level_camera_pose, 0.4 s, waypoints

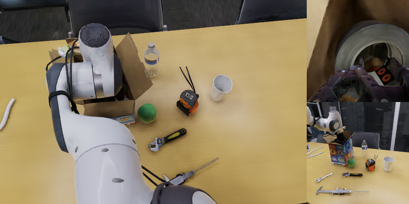R -203 696 472, -19 94 29, 81 -2 59, 47. Camera 866, 0 89 46, 100 0 0
R449674368481594529581498559047

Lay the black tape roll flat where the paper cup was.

R454641362484594530572491568063
